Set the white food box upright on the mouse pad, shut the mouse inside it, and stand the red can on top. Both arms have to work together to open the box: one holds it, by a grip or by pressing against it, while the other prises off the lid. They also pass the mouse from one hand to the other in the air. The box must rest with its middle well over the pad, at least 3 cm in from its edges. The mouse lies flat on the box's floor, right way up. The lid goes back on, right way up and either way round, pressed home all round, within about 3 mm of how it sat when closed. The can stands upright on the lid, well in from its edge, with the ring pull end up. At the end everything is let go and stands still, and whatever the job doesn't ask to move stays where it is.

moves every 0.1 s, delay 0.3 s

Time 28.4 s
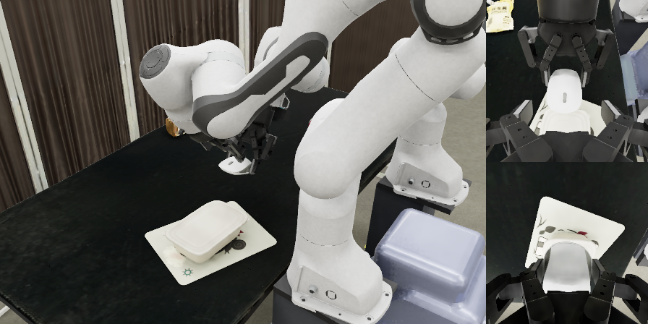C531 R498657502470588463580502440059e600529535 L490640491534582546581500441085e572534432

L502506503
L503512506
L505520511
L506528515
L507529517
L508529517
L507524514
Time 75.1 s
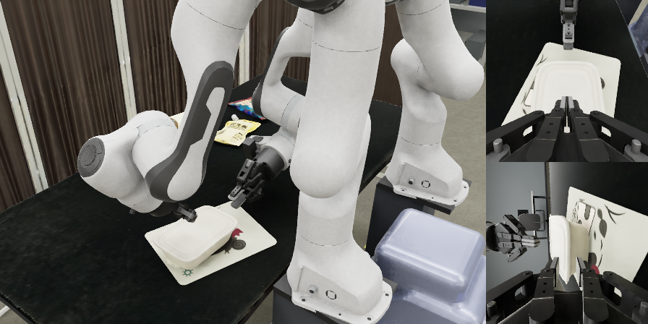C531 R494678496438530427519595522023e569546525 L470669470542576549576500435001e521529443

R499503499
R499503499
R499503499
R499503499
R499503500
R498503500
R498502500
R498501500
R498501500
hold
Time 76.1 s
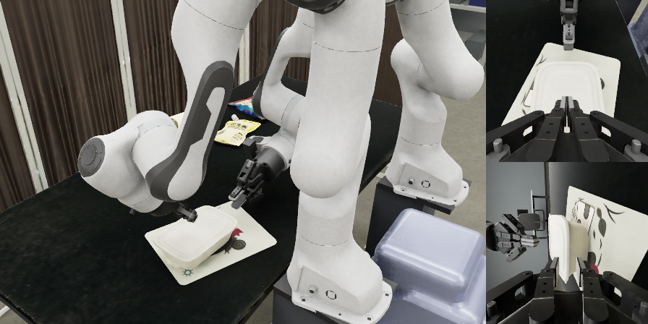C531 R494678496438530427520595523023e569546525 L471669470542576549576500435001e521529443

hold
R503491506499503491500 L492503491502500498499
R506482511499506483500 L484505482505500496499
R512468520499511471500 L473508468509501493499
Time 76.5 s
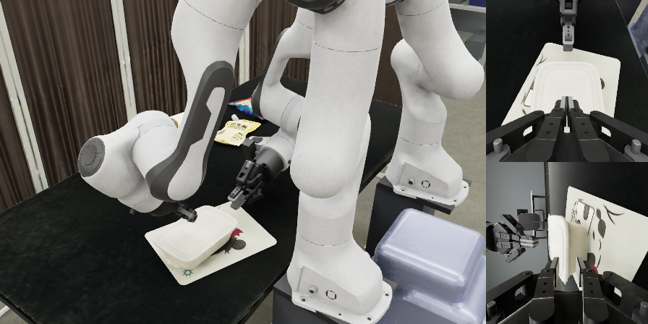C531 R494678496439530427519595523023e569546525 L470669470542576549576500435001e521529444

R515453525499514464500 L464510458512501490499
R521445531498518461500 L458514452514501489499
R527444535497522461500 L454517450515501488499
R533453539497526461500 L453519453516502488499
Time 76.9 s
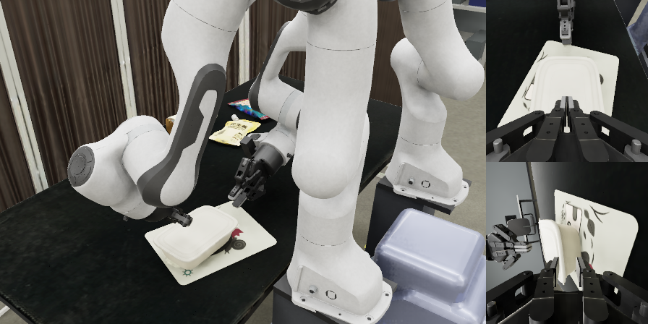C531 R494679499441538429533592522023e571544526 L468669467543575551577500436001e518530444

R537464542498528462500 L453519457516501488499
R538472543498529462500 L460517468514501490499
R538477543499530463500 L466514477512501493499
R537479544499532463500 L476510491509501496499
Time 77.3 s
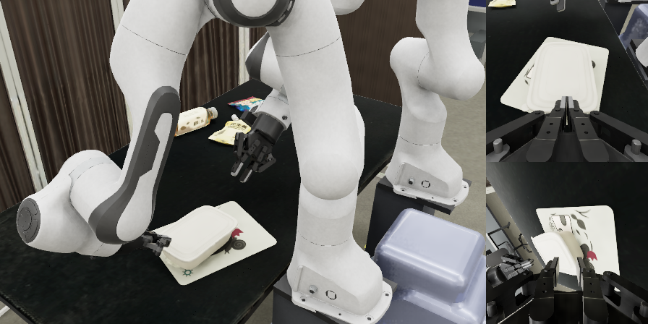C531 R498666509450563440574567509023e592532535 L457671450551562560577498436001e496540444

R537479547500534462500e558492528 L483505499507501498499
R538480553500538462508e559494525 L488500505506501500499
R540480559500542461508e559496519 L491497506505500501499
R543482565501547462520e560497513 L493496506505500501499
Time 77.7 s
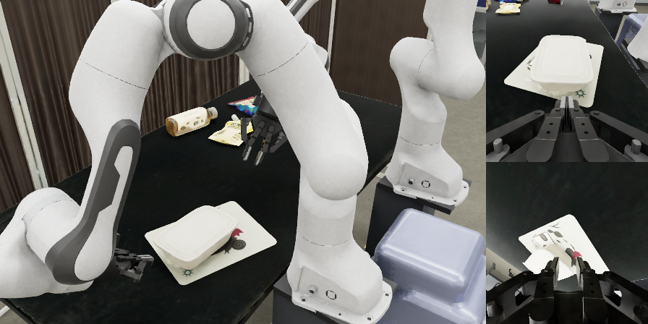C531 R506661520463578450592537489023e604528542 L449675441556553563576497435001e482551441

R547483567500551463514e558498507 L494497505505499501499
R549486569501554464526e554499501 L495498503504499501499
R550487570501556465516e549500495 L497500501
R550489568502555467529e541500491
